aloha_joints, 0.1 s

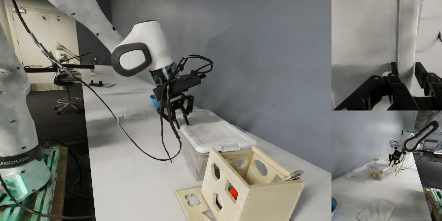R joints 3 -10 -21 -146 -4 161 -91, 516 -158 134, 38 -8 -92, -90 20 -39, 32. Camera 207 -627 374, 43 84 -33, 90 -44 5
[0.048, -0.175, -0.360, -2.555, -0.074, 2.808, -1.589, 0.36]

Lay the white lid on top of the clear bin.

[0.048, -0.164, -0.360, -2.543, -0.073, 2.800, -1.590, 0.52]
